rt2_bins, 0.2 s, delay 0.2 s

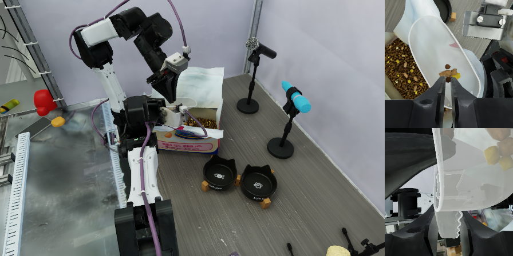R 84 117 315, 46 87 -19, 4 -23 -97, 26. L 161 69 343, 33 -60 -73, -87 -50 1, 6. Camera 8 -529 843, 24 65 -72, 94 -34 0

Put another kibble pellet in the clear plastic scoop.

0 128 128 128 128 128 128 255 128 128 126 128 128 129 255
